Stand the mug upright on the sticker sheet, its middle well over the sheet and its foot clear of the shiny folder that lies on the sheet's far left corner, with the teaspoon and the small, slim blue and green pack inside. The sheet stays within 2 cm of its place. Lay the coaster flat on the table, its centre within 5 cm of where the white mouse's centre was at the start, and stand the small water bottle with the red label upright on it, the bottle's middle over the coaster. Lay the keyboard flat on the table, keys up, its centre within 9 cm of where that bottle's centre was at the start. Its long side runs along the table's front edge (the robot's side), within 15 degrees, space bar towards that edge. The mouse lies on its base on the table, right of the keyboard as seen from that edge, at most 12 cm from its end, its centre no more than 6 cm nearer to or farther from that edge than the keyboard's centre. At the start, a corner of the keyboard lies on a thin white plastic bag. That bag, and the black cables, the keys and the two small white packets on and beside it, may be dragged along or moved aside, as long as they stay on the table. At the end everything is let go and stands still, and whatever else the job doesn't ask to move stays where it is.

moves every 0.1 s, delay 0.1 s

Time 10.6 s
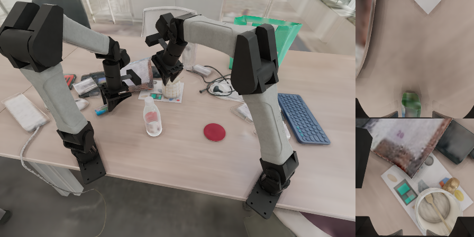C550 R494609389464589527571508570037 L422631372487599492560501420053

R583485490500505502507 L499511505500503502500
R586491490500505502508 L499511505500503502465
R585491490501504503500 L500509505500503501465
R582489494503503504507 L499506505500502501478
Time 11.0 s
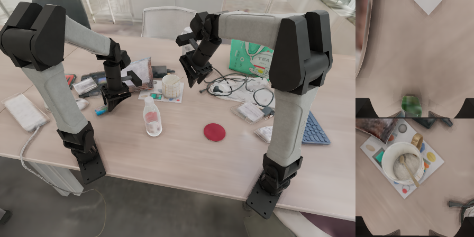C550 R523610385467591524577511563046 L422633372487599491559501419027

R581489495503502504505 L499503503500501501492
R581491498503502504507 L500503503500501501492
R581494498502502503500 L500503503500501501492
R582498497501502503507 L500503503
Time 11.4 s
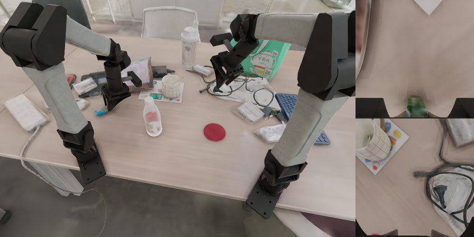C550 R551610386466590527581513557054 L422633372487599491559501419026

R581500495499502502500 L500503503
R579501495497502502507 L500503503
R578505497496502503500 L500503503
R577507503495502504507 L500503503
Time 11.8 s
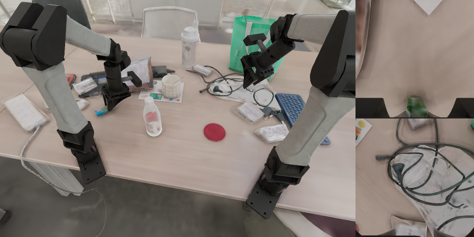C550 R576611387467589531585513551061 L422633372487599491559501419026

R577508506494503504500 L500503503
R575507507494504504507 L500503503
R572507507494504505500 L500503503
R567506507494504505506 L500503503
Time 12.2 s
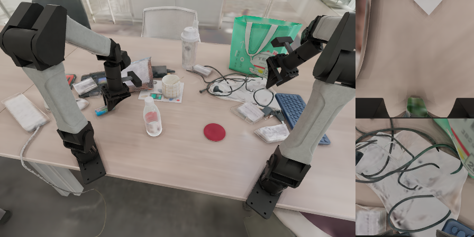C550 R603615393468590531588517544068 L422633372487599491559501419026

R562506506495505505500 L500503503
R547504506497504504500 L500503503
R534501504498504503500 L500503503
R514498498497502503500 L500503503
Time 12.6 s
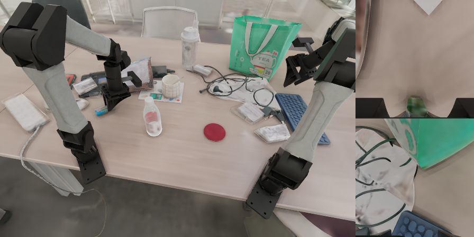C550 R628619400470589534591516538072 L422633372487599491559501419026

R502497495497501504500 L500503503
R495498491496500504500 L500503503
R496498492496500504500 L500503503
R497499493497501503500 L500503503
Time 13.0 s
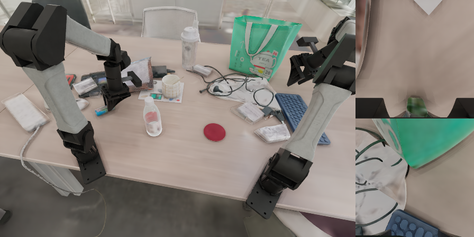C550 R629619400469589534591517538072 L422633372487599491559501419026

R498499494497501503500 L500503503
R498500494497501502500 L500503503
R498500495 L500503503
R499500497 L500503503
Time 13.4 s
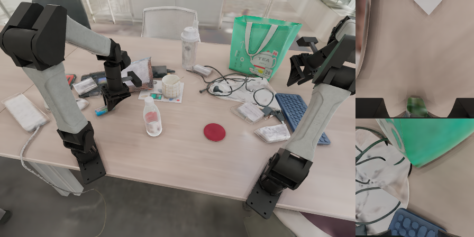C550 R628618399468589532591520537072 L422633372487599491559501419026

L500503503
L500503503
L500503503
L500503503
R493507499502501500500 L500503503
R485515497503501501500 L500503503
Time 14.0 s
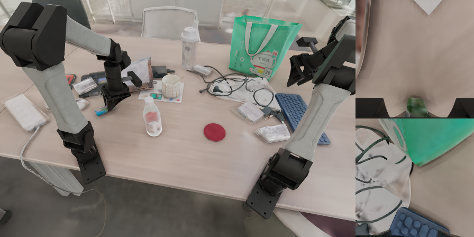C550 R627619398467589530590521537072 L422633372487599491559501419026

R483522502503501500500 L500503503
R489514516508501497500 L500503503
R495506530512501493500 L500503503
R492511532511500494500 L500503503
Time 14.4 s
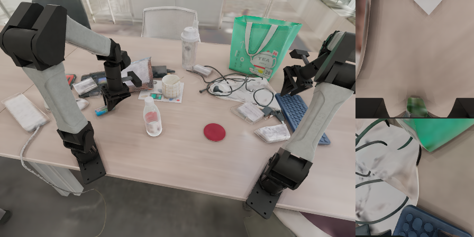C550 R623629393464589526590527533072 L422633372487599491559501419026

R491514532510499495500 L500503503
R490517533510497496500 L500503503
R491516529509496496500 L500503503
R491515525509496497500 L500503503
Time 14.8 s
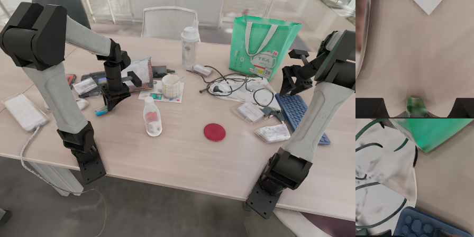C550 R623629393467591526592525530072 L422633372487599491558501419026

R491515515505495497500 L500503503
R491515505501495498500 L500503503
R493516491496491497500 L500503503
R494517478492487497500 L500503503
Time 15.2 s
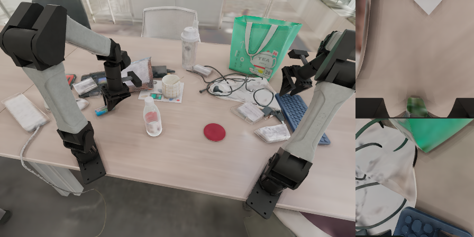C550 R622629393467591526592524531072 L422633372487599491558501419026

R496518467490485492500 L500503503
R499520456487485487500 L500503503
R506516453488485484500 L500503503
R515513451488487482500 L500503503
